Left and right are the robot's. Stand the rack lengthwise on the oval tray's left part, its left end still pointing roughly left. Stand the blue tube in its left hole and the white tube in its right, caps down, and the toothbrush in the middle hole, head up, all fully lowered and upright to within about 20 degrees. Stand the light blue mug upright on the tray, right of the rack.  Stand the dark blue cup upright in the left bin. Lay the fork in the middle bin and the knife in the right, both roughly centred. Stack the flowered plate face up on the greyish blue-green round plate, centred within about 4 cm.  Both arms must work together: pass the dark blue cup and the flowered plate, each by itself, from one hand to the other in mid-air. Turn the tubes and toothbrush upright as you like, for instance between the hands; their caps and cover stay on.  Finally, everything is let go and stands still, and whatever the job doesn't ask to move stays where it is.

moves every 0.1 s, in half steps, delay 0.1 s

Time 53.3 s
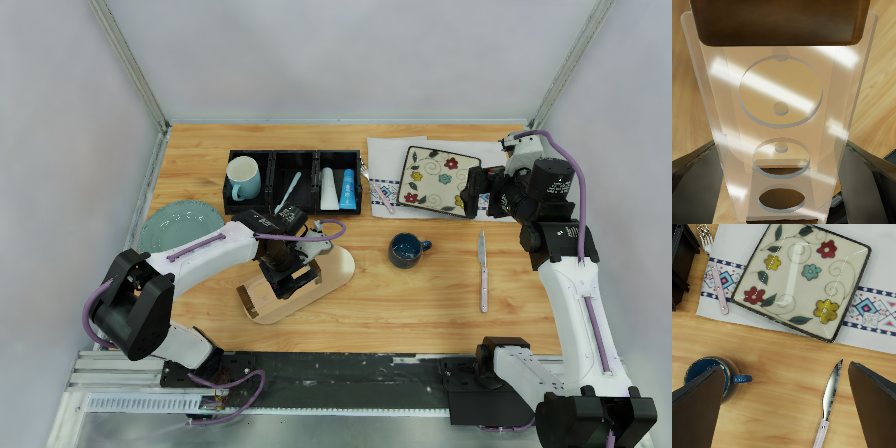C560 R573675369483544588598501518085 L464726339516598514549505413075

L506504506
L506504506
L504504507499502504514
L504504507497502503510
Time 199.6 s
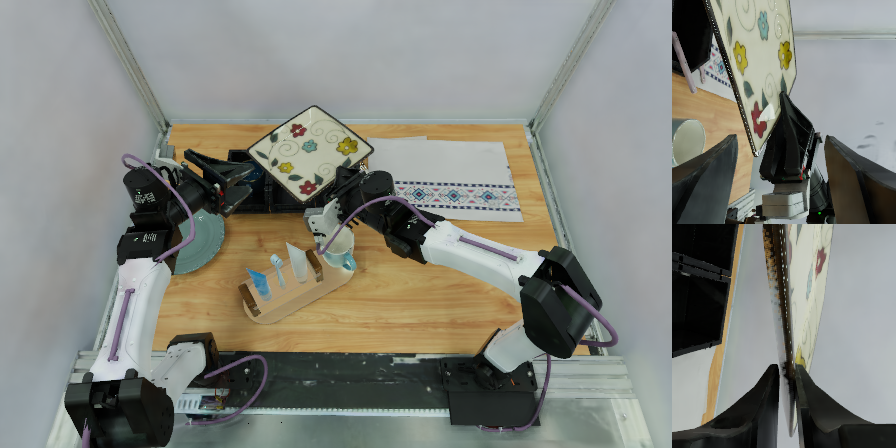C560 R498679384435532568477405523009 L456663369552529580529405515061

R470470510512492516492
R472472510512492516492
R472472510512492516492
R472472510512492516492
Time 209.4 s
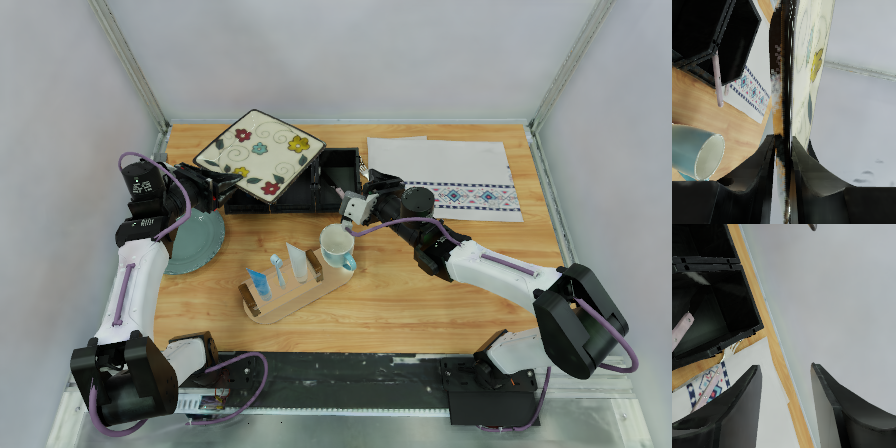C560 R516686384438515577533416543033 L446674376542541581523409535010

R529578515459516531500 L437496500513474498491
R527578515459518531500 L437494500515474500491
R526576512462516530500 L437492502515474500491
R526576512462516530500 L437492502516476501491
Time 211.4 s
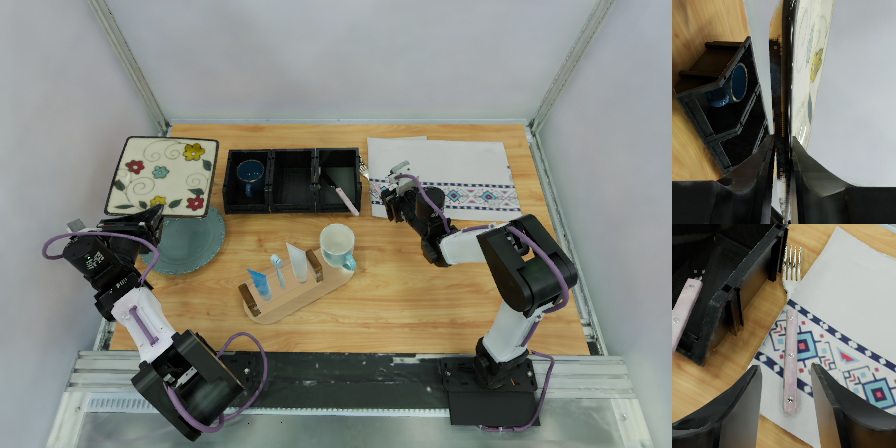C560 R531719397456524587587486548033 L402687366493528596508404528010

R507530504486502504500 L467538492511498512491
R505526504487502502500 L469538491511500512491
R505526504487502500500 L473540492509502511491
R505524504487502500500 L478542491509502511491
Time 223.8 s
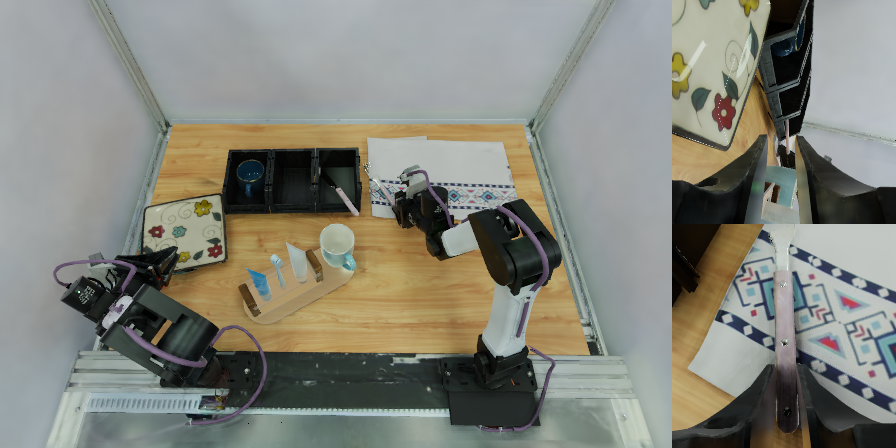C560 R538733398460540582590501543013 L406710353516533593510406532020

R500344515539502510490
R495346511533504508490
R487340502526508504490
R489352509527508506490
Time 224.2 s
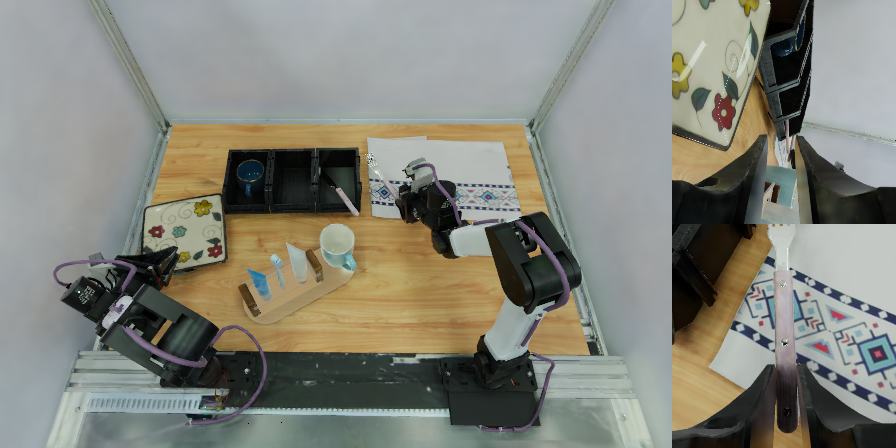C560 R539723396460539583590501543013 L406710353516533593510406532020

R474346509525510506490
R463350512524512505490
R451344508522514505490
R460352515527512508490
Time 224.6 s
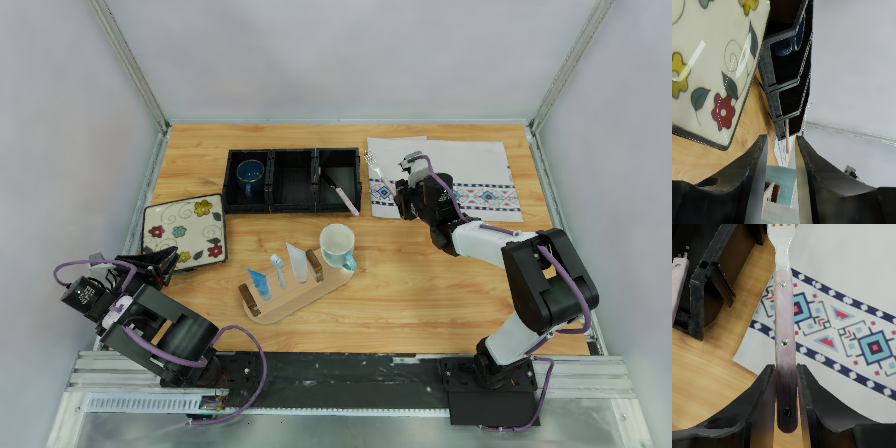C560 R534715393462543582591498542013 L406710353516533593510406532020

R455358516526514512490
R454370515523516513490
R428374516521516513490
R410372521523514515490
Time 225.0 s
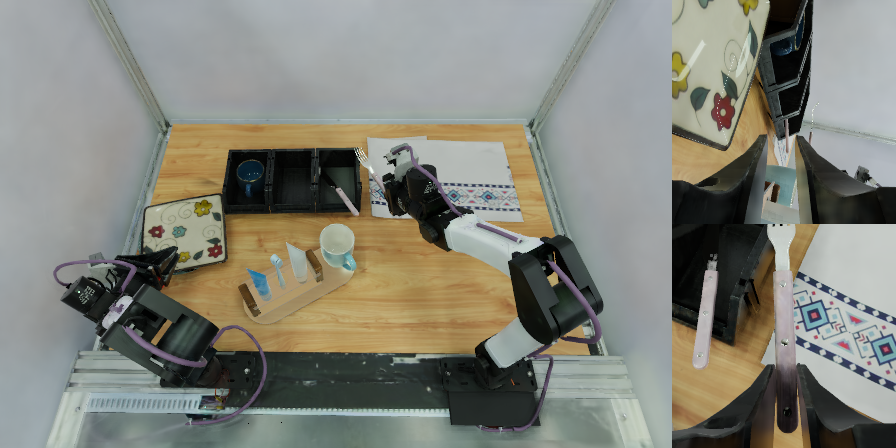C560 R526708391465546582591496541013 L406710353516533593510406532020

R435390526523514515490
R437414527519516514490
R436428524515518513490
R440424524518516516490
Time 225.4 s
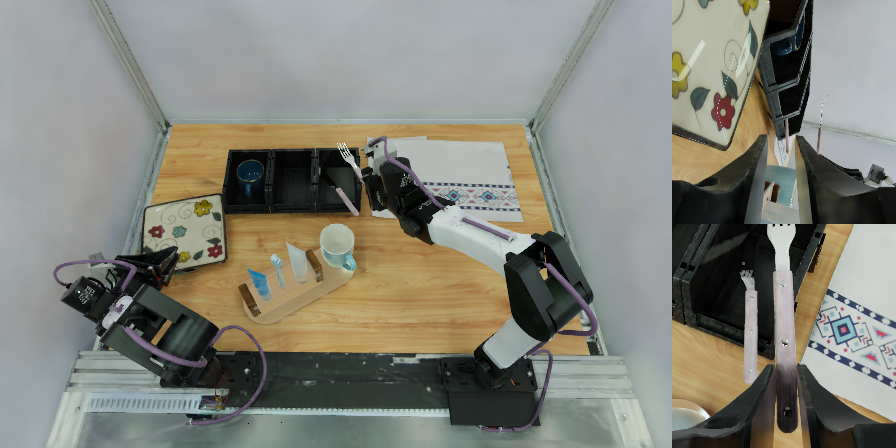C560 R516705390468549581592495539013 L406710353516533593510406532020

R427418521519514519490
R427420521519514520490
R411422525517516520490
R397426521515514519490
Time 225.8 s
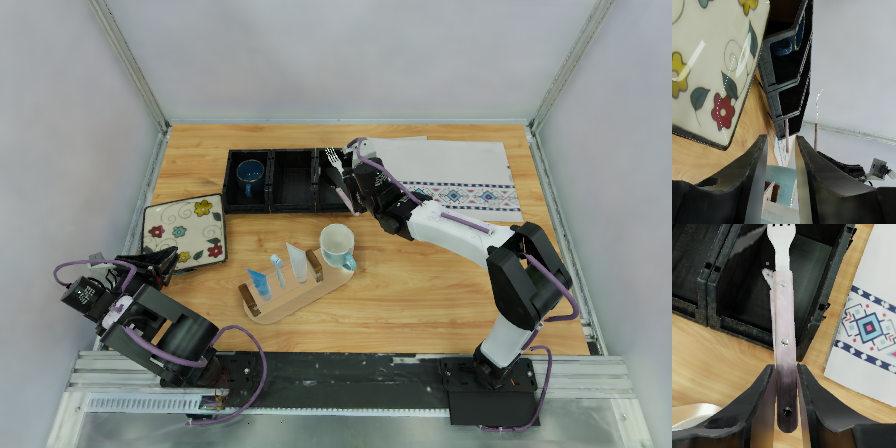C560 R505705389470552580592495538013 L406710353516533593510406532020

R396430518513514521490
R425428521514514521490
R435430522516514522490
R440430519516512522490
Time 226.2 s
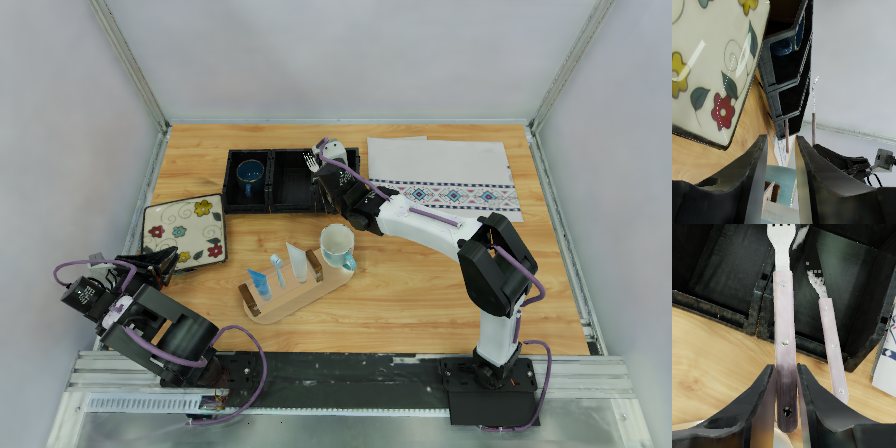C560 R493707388472556578593496537013 L406710353516533593510406532020

R430428523516512522490
R423430520516508524490
R431430521518508524490
R441432522518508524490
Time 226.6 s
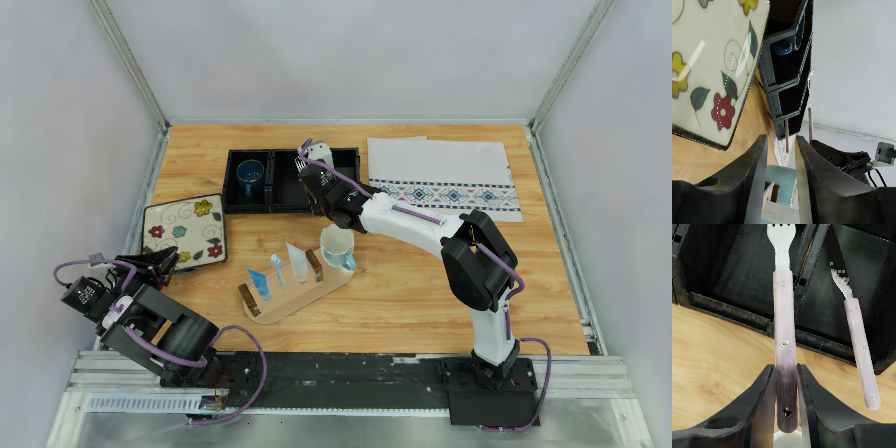C560 R485709387472559576593497537013 L406710353516533593510406532020

R449430524518510524490
R448426526518508524490
R451424525520508525490
R455424524520508525490
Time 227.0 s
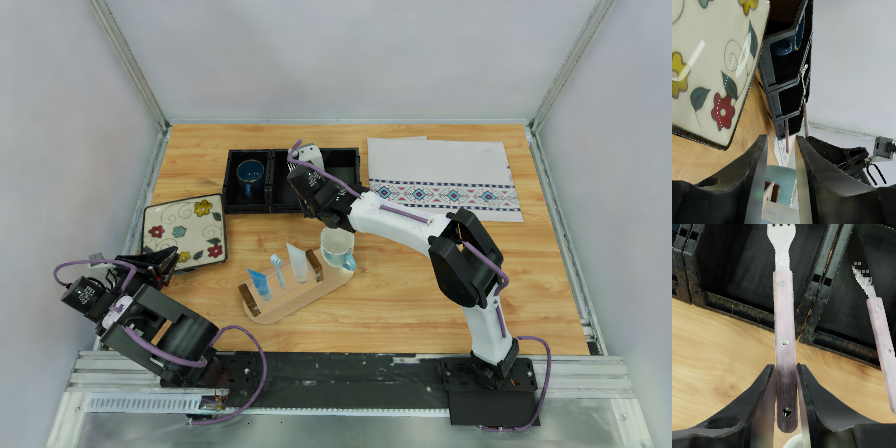C560 R481711387473561574593497536013 L406710353516533593510406532020

R457426524520508525490
R459426525520508525490
R458426527520506525490
R460426528520506525490
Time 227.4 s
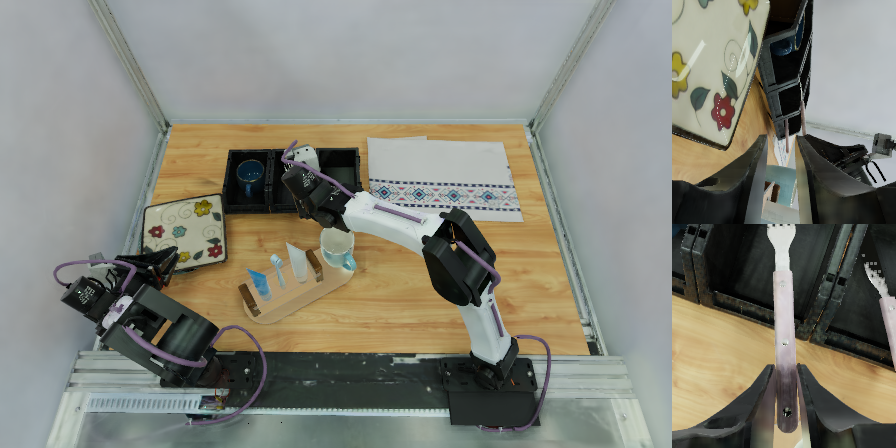C560 R479713387473562573593498536013 L406710353516533593510406532020

R460426528520506525490
R460428528520506525490
R463424526520504525490
R465422527520504525490
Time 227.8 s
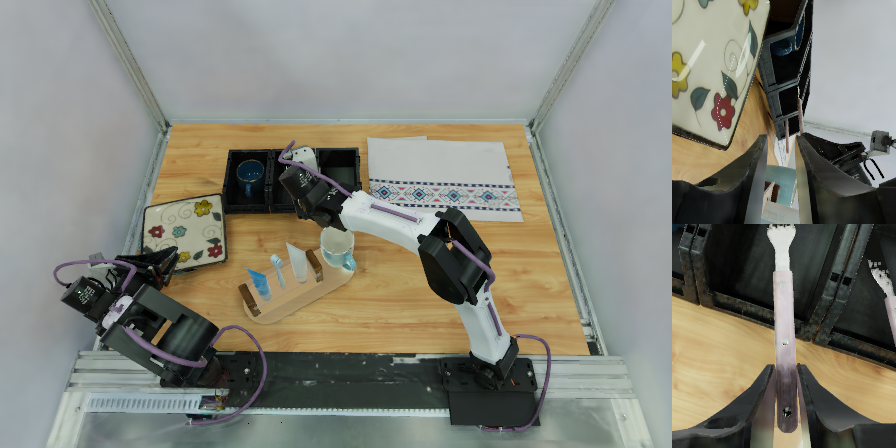C560 R478714387474564573593498536013 L406710353516533593510406532020

R465418525522504525490
R463416526521504527490
R465418527521504527490
R465418527521504527490
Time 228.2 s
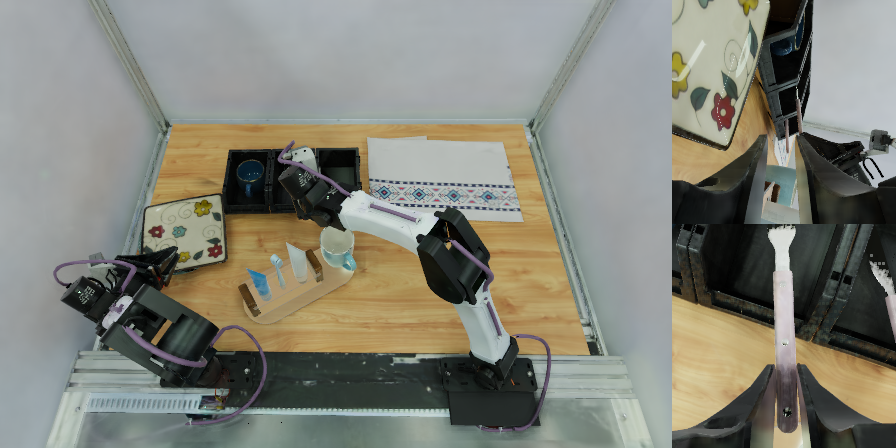C560 R478714387474564573594498535013 L406710353516533593510406532020

R465422525522504525490
R470430522520504523490
R478440518518502518490
R485450514514502515490
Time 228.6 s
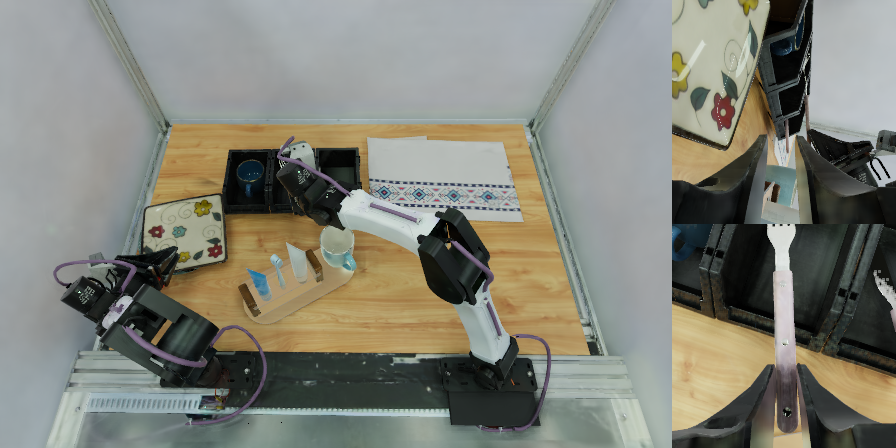C560 R475710389471559575594502535013 L406710353516533593510406532020

R492458512511502512490
R497464510508502509490
R501474504505502506490
R501490502
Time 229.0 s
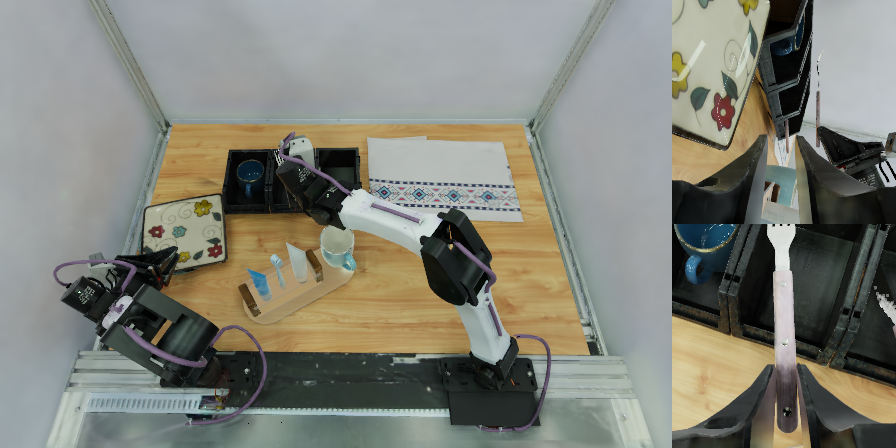C560 R473705390469554578594505534013 L406710353516533593510406532020

hold
R502510499
R502510499
R502512499
R502510499
R502510499
R502510499
R502510499
R502510499
R502510499
R502510499
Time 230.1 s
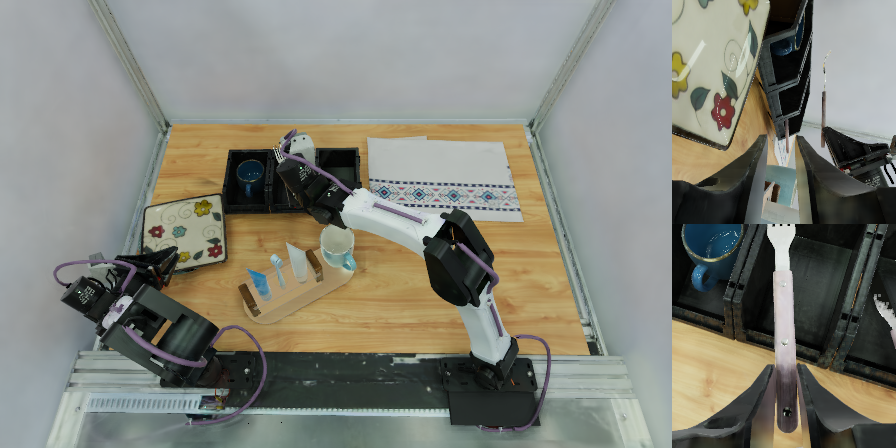C560 R473703390468553579594506534013 L406710353516533593510406532020

R502508501
R500508500
R500506500
R500506500
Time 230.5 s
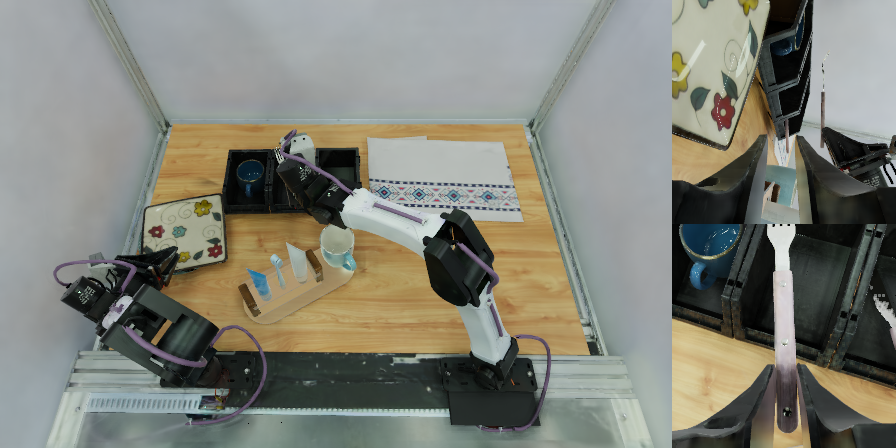C560 R473704390469553579594506534013 L406710353516533593510406532020

R500506500
R498518506499500498490
R497530510497500495490
R498546514496500493490
R497562516494500492490
R498568512493500489490
R498564512494502492490
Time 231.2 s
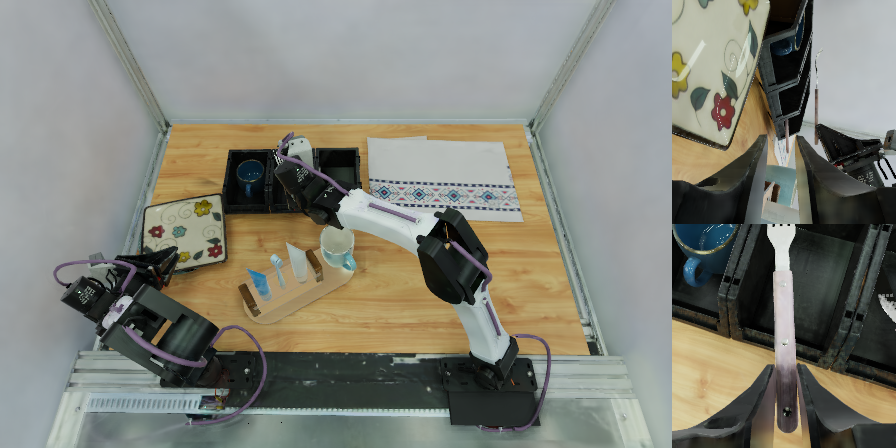C560 R473710391470556577594503534013 L406710353516533593510406532020

R498554514496502493490
R500548515495502494490
R499546516495502494490
R502550515495502494490
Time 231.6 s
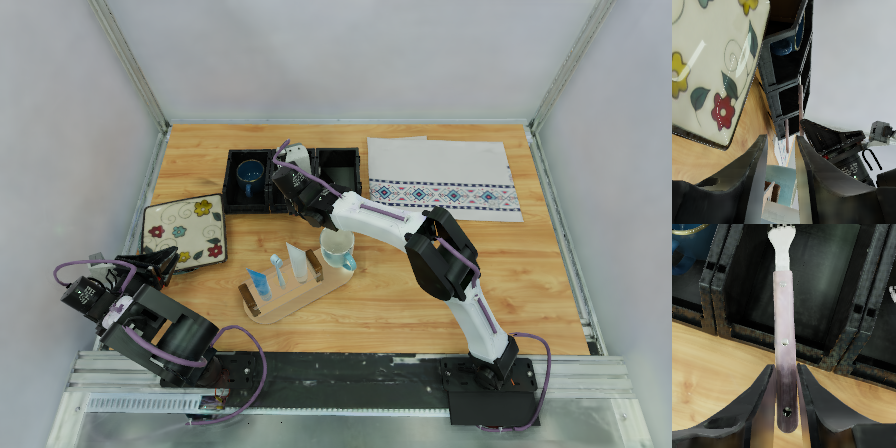C560 R472716392473559576594501533013 L406710353516533593510406532020

R502554513496502493490
R501556511494500492490
R500552513496500493490
R500546513495500494490
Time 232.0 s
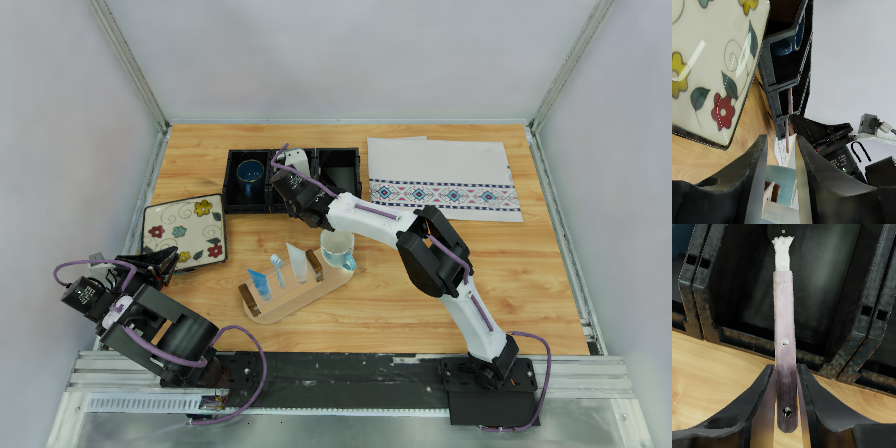C560 R472723394475561575595499532013 L406710353516533593510406532020

R503534509
R502524507
R503516505
R501514502
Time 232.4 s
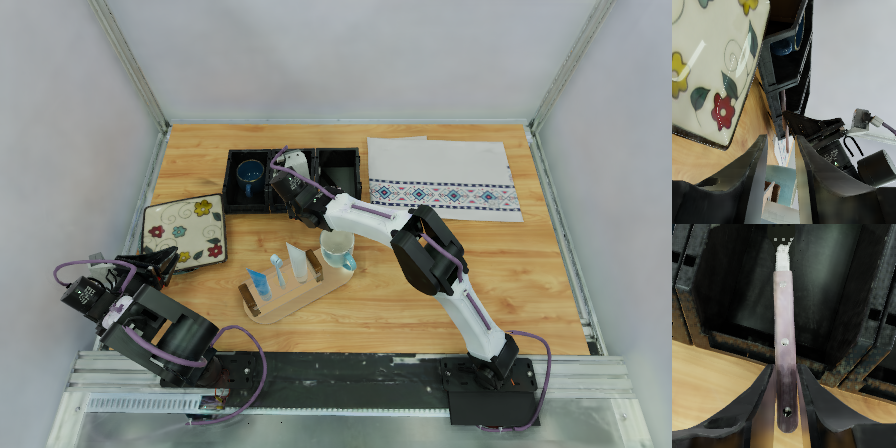C560 R472725394476562575595499532013 L406710353516533593510406532020

R501514502499500498516
R501510502499500498516
R502508501501500498514
R502508499
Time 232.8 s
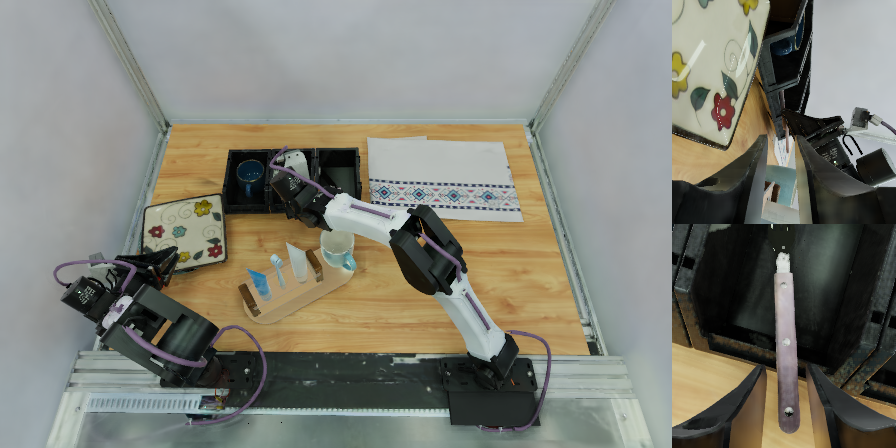C560 R472726395476562574595499532028 L406710353516533593510406532020

R503504497
R503504497
R503504497
R503486497502500501500
R503468497503500503500
R506440495506500506500
R511412493507500511500
R508386494507500511500
R504360499507498512500
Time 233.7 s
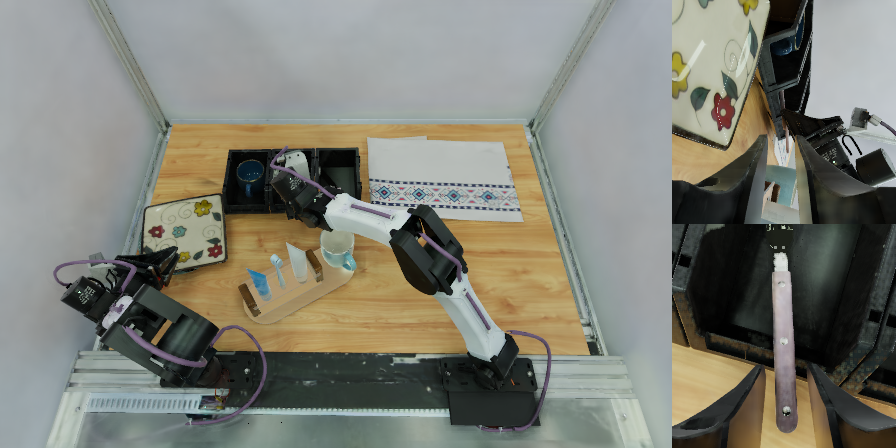C560 R472724395475562575595499532028 L406710353516533593510406532020

R499370502509500511500
R498388501509500511500
R503420497506500506500
R506440494
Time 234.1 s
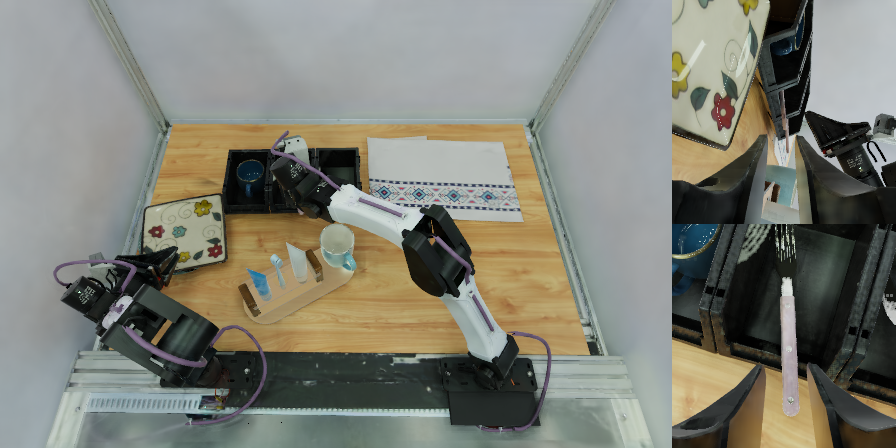C560 R471713396473558577595502532028 L406710353516533593510406532020

R506444495
R503442497505500506500
R502440499506500506500
R502440499506500506500
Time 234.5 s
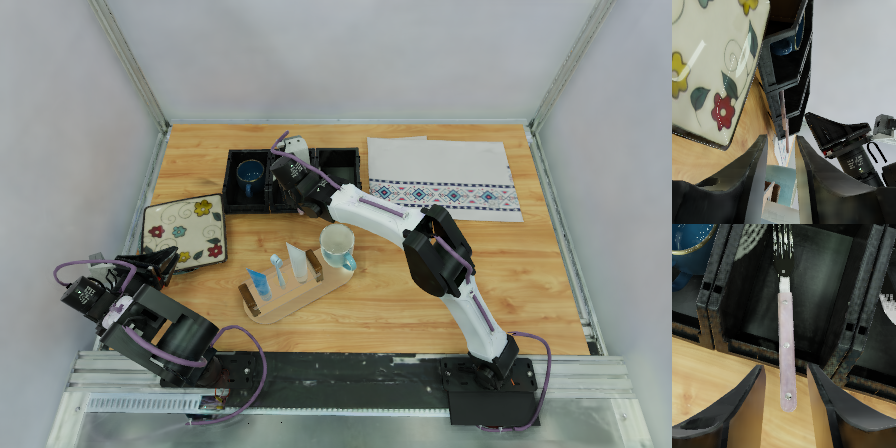C560 R472713395474559576595501532028 L406710353516533593510406532020

R501442498506500506500
R500454500505500506500
R500474500
hold
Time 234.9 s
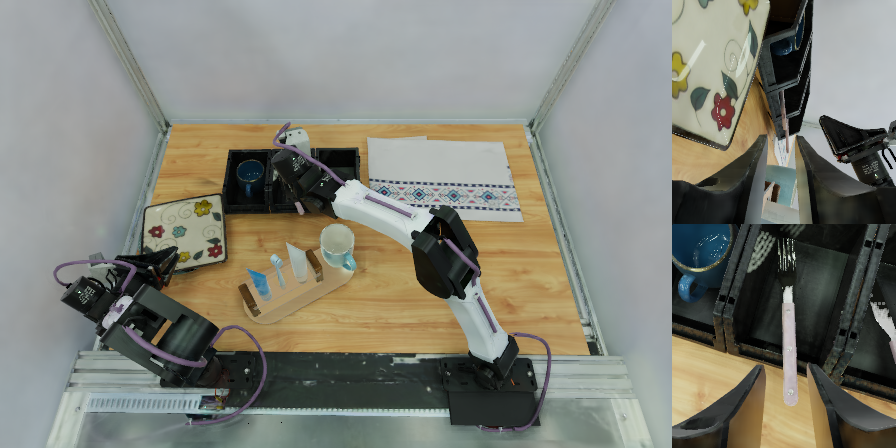C560 R472705396471556578595504532028 L406710353516533593510406532020

R502520499
R502522499
R500520500
R500520500
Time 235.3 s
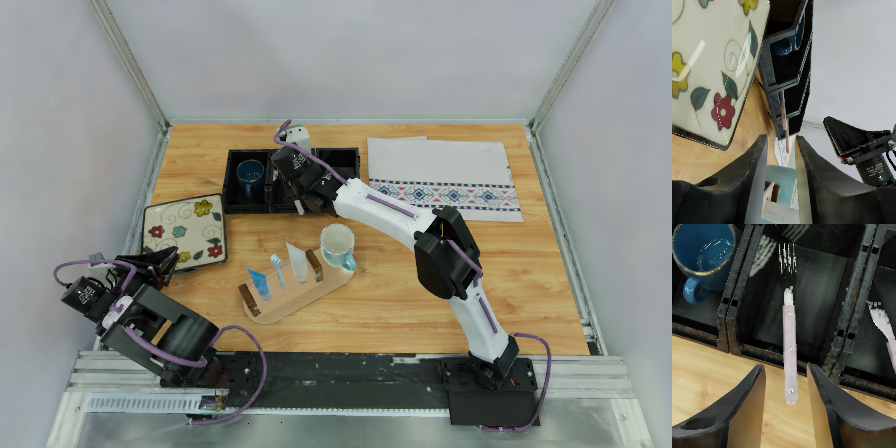C560 R472703395471556578595504532028 L406710353516533593510406532020

R500518500
R500518500
R500518500
R500518500
R500518500
R500516500
R500516500
R500514500
R500508500
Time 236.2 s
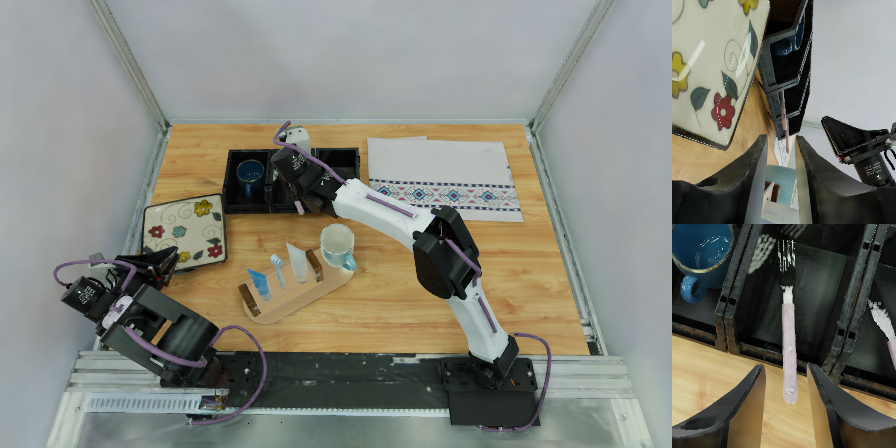C560 R472705395472556578595503532028 L406710353516533593510406532020

R500504500
hold
hold
hold
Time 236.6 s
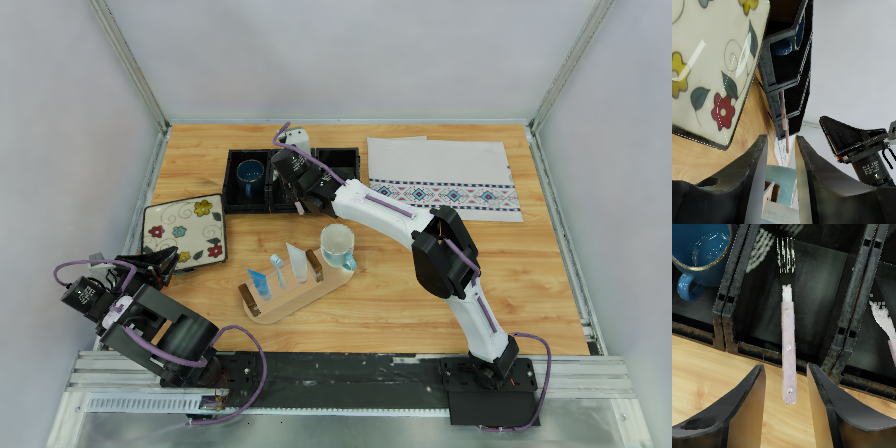C560 R472706395472557577595503532028 L406710353516533593510406532020

hold
hold
hold
hold
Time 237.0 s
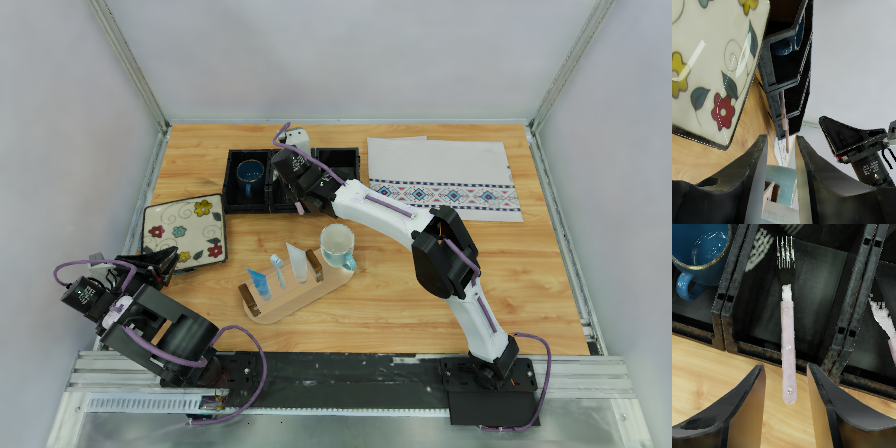C560 R472706395472557577595503532028 L406710353516533593510406532020

hold
hold
hold
hold
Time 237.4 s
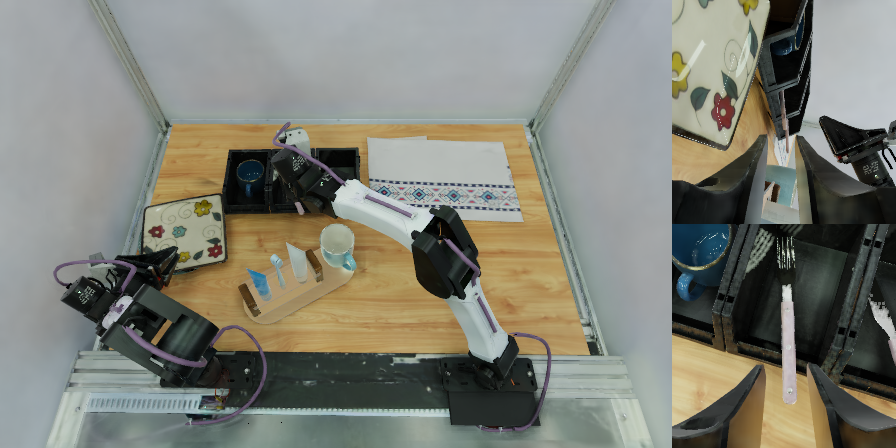C560 R472706395472557577595503532028 L406710353516533593510406532020

hold
hold
hold
hold
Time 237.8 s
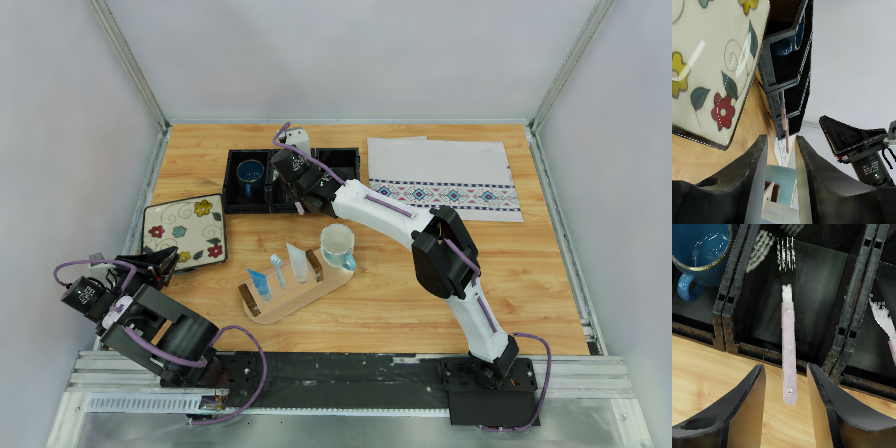C560 R472706395472557578595503532028 L406710353516533593510406532020

done
